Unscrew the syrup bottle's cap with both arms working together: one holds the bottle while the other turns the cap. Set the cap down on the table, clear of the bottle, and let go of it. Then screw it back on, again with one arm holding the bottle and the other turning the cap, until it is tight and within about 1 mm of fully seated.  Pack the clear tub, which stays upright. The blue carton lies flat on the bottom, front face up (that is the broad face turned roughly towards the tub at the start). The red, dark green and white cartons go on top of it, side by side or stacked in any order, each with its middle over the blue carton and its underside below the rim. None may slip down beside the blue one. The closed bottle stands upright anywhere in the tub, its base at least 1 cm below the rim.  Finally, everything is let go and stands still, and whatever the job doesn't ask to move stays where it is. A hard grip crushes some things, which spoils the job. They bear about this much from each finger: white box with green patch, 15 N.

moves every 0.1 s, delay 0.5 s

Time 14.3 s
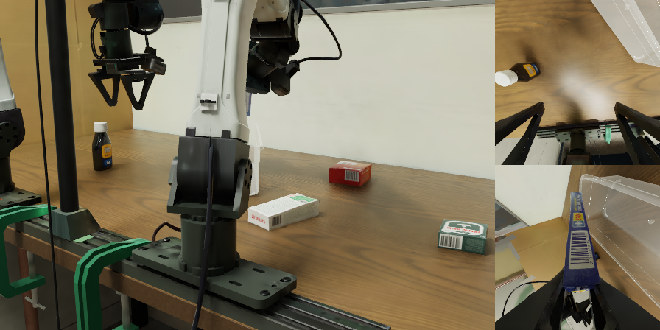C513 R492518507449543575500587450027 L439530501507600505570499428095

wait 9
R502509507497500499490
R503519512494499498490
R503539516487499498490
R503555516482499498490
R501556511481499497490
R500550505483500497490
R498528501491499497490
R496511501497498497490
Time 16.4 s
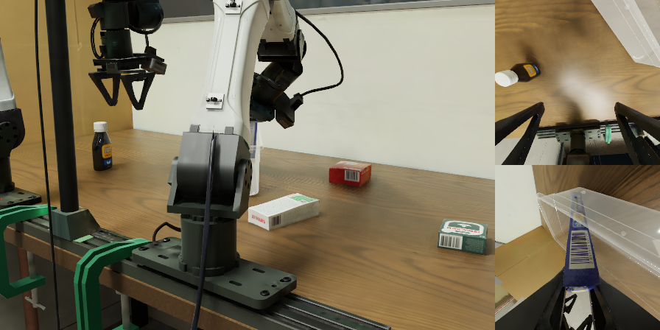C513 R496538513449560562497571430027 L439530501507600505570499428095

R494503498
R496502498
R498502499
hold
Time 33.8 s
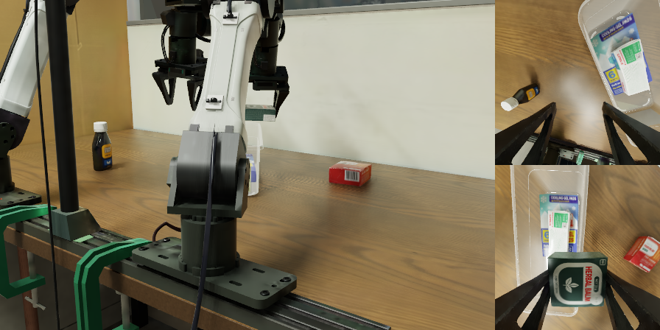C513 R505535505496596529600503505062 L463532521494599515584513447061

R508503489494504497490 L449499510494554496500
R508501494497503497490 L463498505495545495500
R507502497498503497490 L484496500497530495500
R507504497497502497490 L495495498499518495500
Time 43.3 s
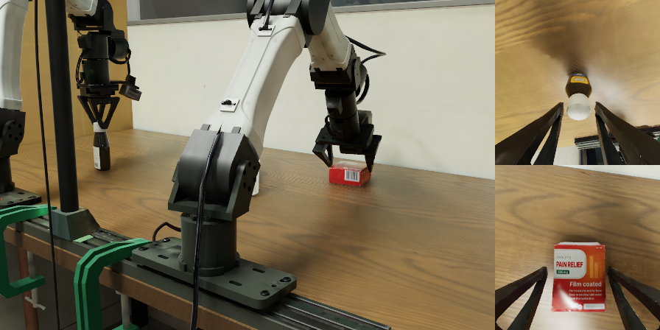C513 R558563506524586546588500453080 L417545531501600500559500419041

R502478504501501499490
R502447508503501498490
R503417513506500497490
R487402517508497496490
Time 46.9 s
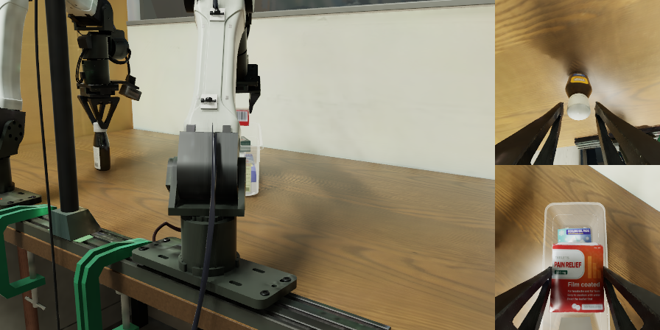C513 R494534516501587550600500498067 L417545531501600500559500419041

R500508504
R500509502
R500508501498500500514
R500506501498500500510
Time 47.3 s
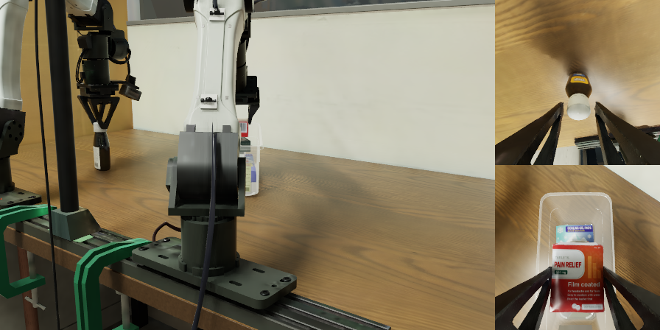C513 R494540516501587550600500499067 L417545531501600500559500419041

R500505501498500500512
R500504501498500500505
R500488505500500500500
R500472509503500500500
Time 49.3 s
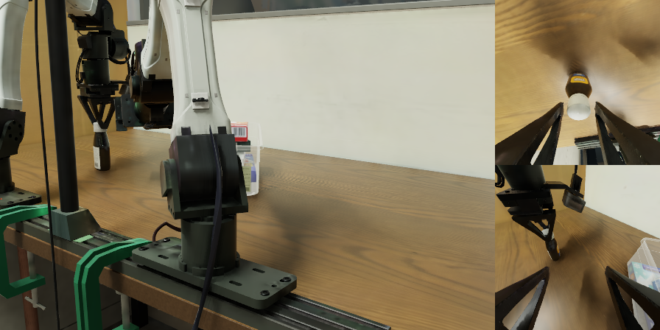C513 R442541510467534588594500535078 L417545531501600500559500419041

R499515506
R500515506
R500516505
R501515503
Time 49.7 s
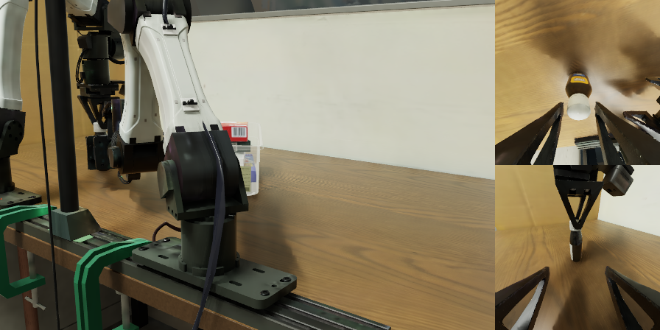C513 R428553507457512589590500544078 L417545531501600500559500419041

R502509502
R502502502
R501500502
hold
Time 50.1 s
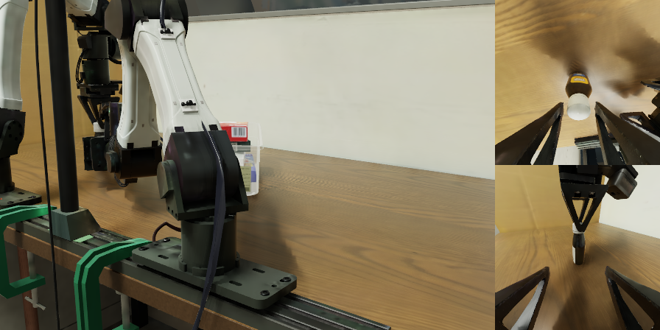C513 R427553508456510589590500544078 L417545531501600500559500419041

hold
hold
hold
hold
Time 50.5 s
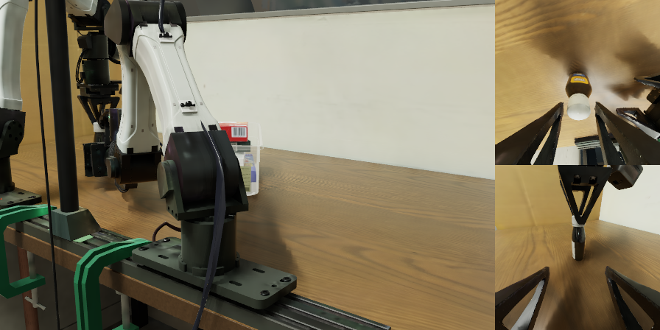C513 R426556508456512589590500544078 L417545531501600500559500419041

hold
R494499513501500501500
R487497526503499502500 L499500500
R480497541503499502489
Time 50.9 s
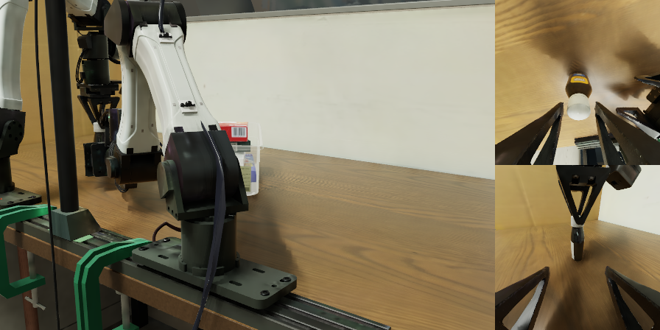C513 R427556508457511590590500543078 L417545531501600500559500419041

R477500547502499501489
R479503544500499501488
R482506537499499500493
R490509521498499499500
R496510508497499499500
R500508502497499499500
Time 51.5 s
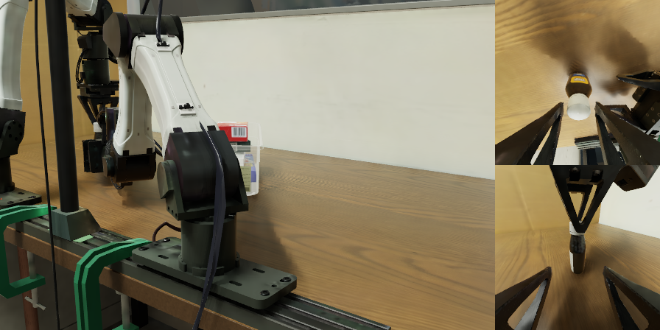C513 R422555519457508590590500543070 L417545531501600500559500419041

R500505501
R500502501
R500502501
R500502501
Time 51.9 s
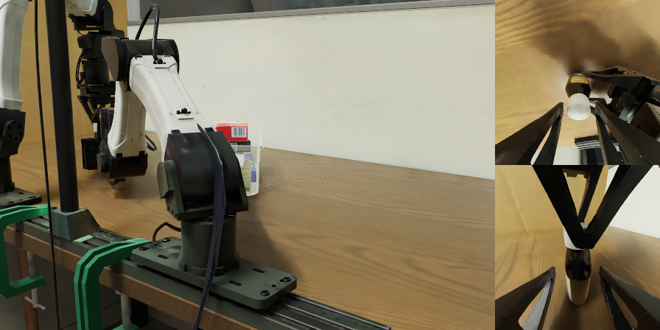C513 R416557530457509590590500543061 L417545531501600500559500419041

hold
R501502500499500500479
R501502499499500500479
R501501499499500500470
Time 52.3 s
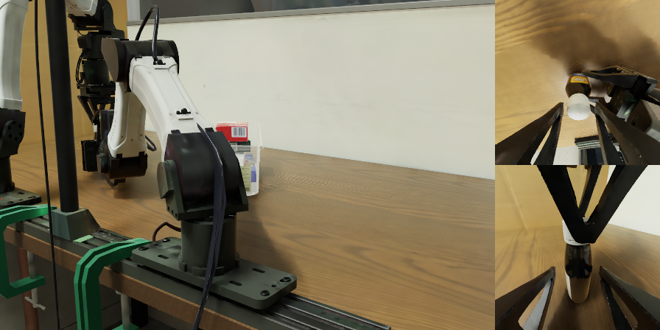C513 R416559530457510590590500543061 L417545531501600500559500419041

R501501498500500500480
R501501498500500500486
R501501497500500500487
R501501497500500500487
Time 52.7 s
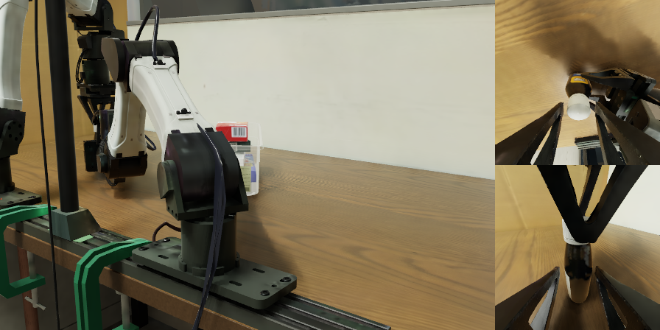C513 R416559530457511590590500543045 L417545531501600500558500419041

R502501497
R502501497
R501501497
R501501497
R501501498
R501501498
R501501499
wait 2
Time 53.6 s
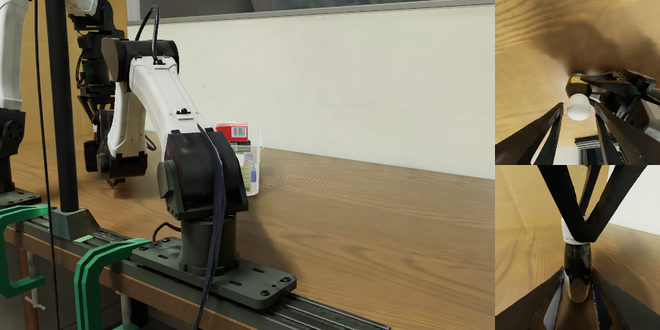C513 R416559530457511590590500543034 L417545531501600500558500419041

L500500498500501500490
L500500497500501500490
L500500497500501500479
L499500497500500500483
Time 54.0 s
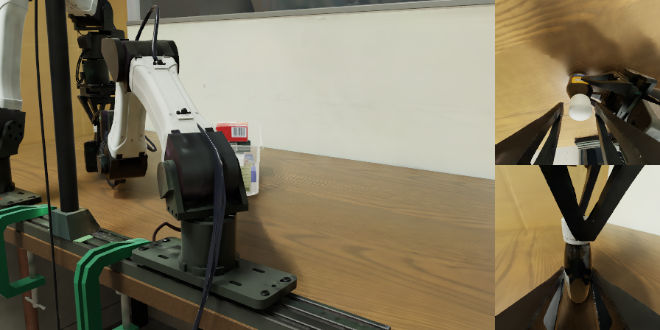C513 R416559530457510590590500543034 L417545531501600500558500419041

L498500497500492500487
L498500497500484500487
L498500497499462500487
L498500497499442500490
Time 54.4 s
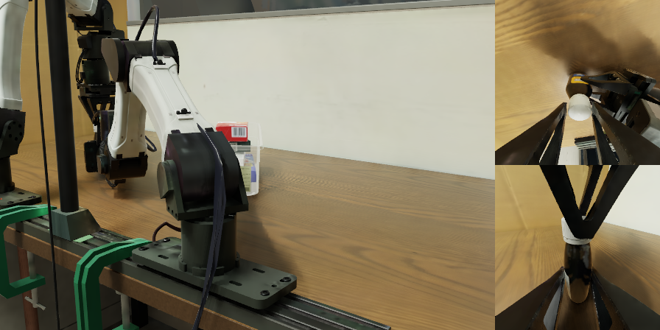C513 R416559530457510590590500543034 L417545530501600500558499419031

L498500498499426500490
L498500498500418500490
L499499499500414499490
L498498498500413499490
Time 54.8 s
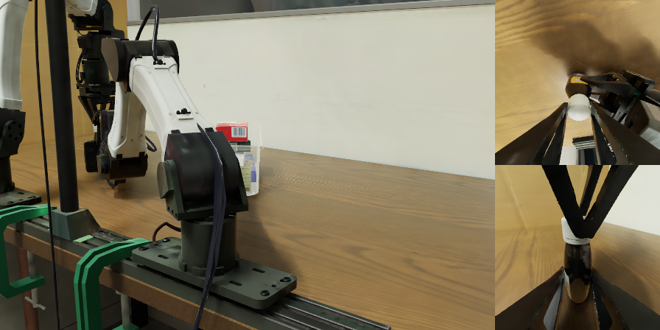C513 R416559530457510590590500543034 L417545530501600499563499423030

L498496498500412499490
L499494499500411499490
L499493499500411499490
L499493500501411499490
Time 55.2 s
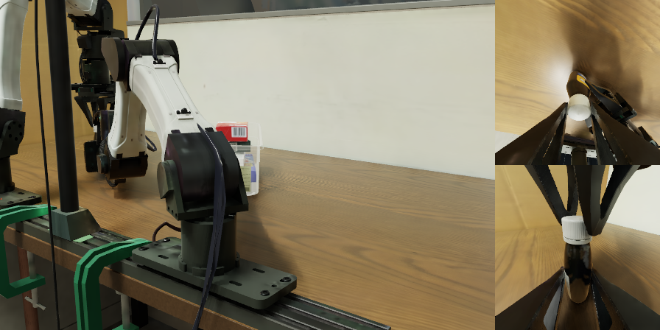C513 R416559529457511590590500543034 L417545530501600500597499476030

L499494500500432499490
L500494500500453499490
L500493501501478500490
L500492501501495500490
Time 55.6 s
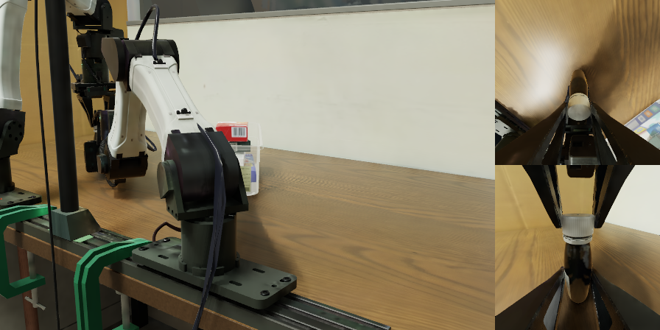C513 R416559529457511590590500543034 L417544530501600501583499556030

L500488502501507500490
L501484503502515500490
L500484502502513500490
L500485501501509500490
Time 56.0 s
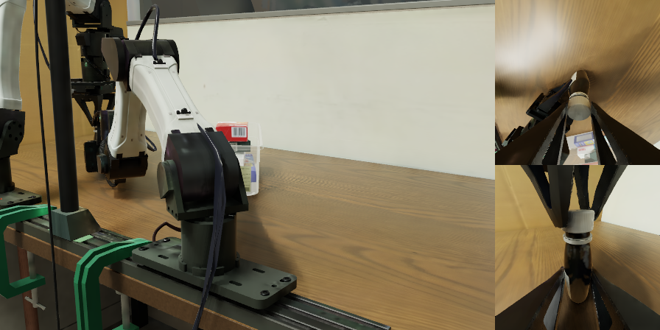C513 R416559529457511590590500543034 L416543530501600501536499593030

L500487502502504500490
L501489504503502499490
L500492503
L500492503
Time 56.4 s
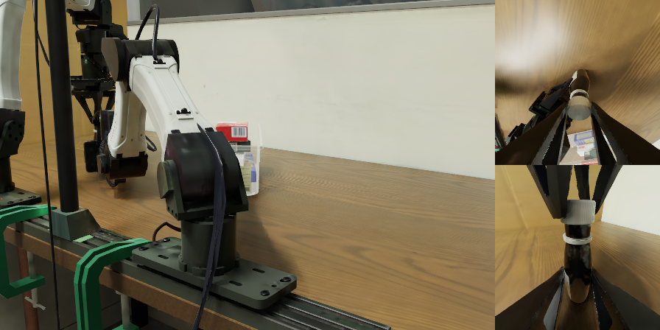C513 R416559529457511590590499544034 L416542530501600500540500592030

L500492503
L501492503
L501492503
L501494503
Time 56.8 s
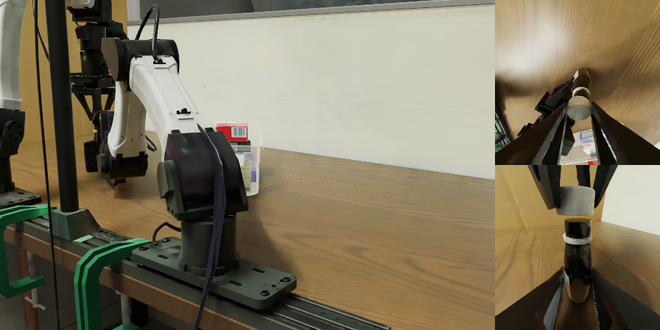C513 R416559529457511590590499544034 L416540529500600499544501590030

L500496501
hold
hold
hold
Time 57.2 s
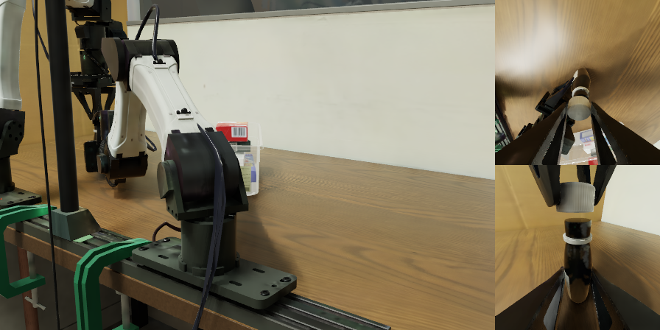C513 R416559529457511590590499544034 L416540530501600500545500589030

hold
L491499506
L481499511
L464500519
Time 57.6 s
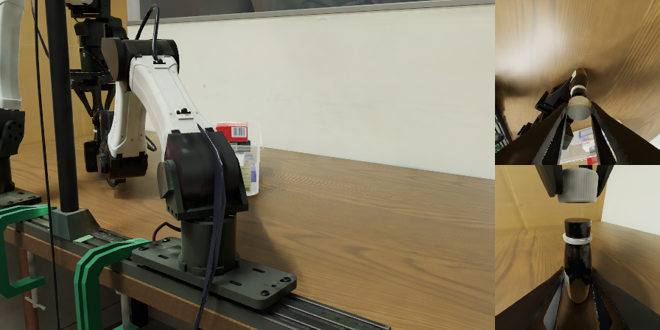C513 R416559529457511590590499544034 L416538530501600502545498589030

L454503523
L456521517495503502490
L464541508491504502490
L480560498490505501490
L490571491490504501490
L498576485490503501490
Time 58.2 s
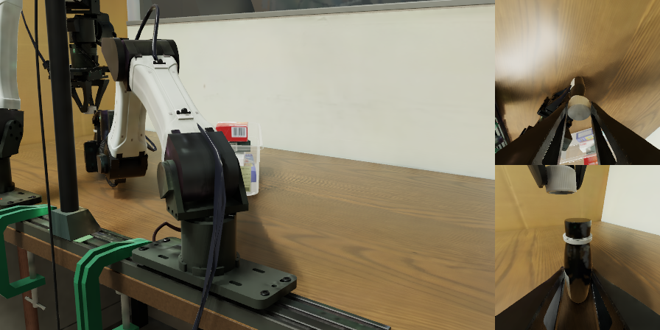C513 R416559529457511590590499544034 L408535535502600505542495591030

L500575485491502501490
L500565488493501501490
L500556489494501501490
L500540491495501501490
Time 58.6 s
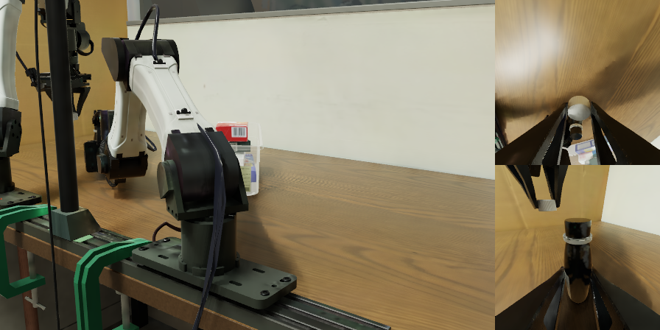C513 R416559529457511590590500544034 L397543541501600504542496590030

L500528492496501501490
L500521490495501501490
L500520488494501501490
L500520486494501501490
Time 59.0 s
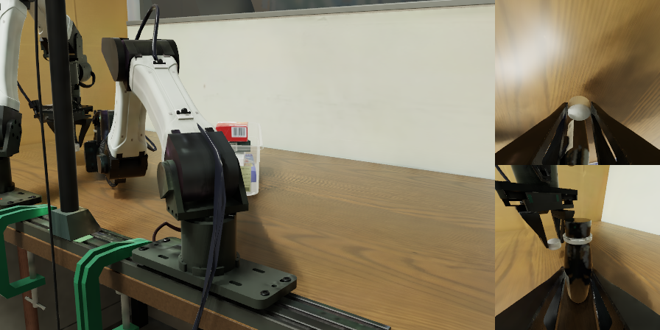C513 R416559529457511590590500544034 L396561542501600504544496590030

L500520486494500501490
L500520486493500501490
L500520486493500501490
L500516489495500501490
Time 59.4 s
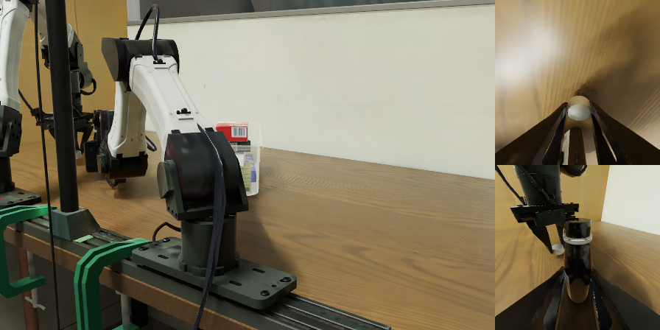C513 R416559529457511590590500544034 L396565543501600506544494590030

L500508493497500501490
L501502498499500501514
L500499500500500501511
L500499500500500500540
L500499500500500500534
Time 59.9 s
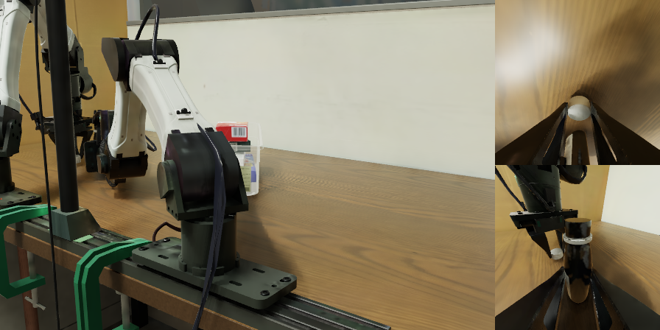C513 R416559529457511590590500544034 L396567542501600503544497590030

L501499500500500500518
hold
hold
hold
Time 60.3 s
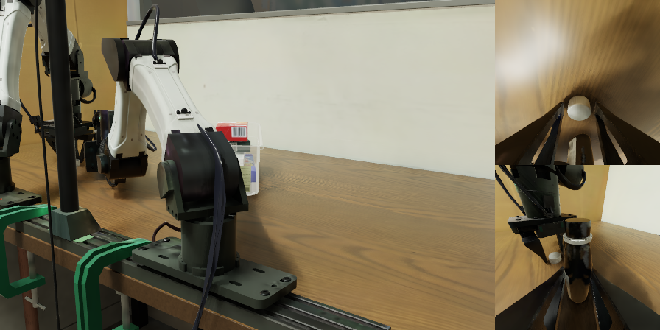C513 R416559529457511590590500544034 L396569540501600501544499590048

L501499500500500500466
L502499500500500500466
L502499500500500500460
L502499500500500500475
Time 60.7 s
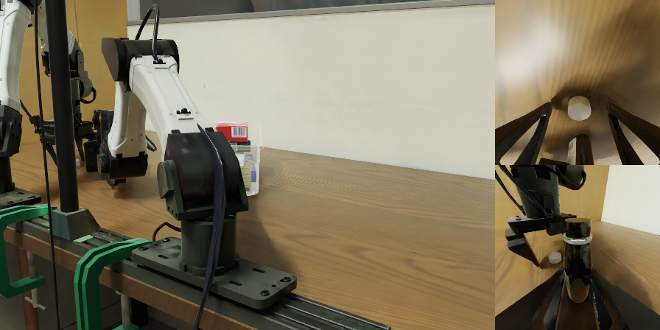C513 R416559529457511590590500544034 L396569540500600501544499590074

L502500501500500500487
L502500500500500500487
L502484506503500500487
L502468510505499500490
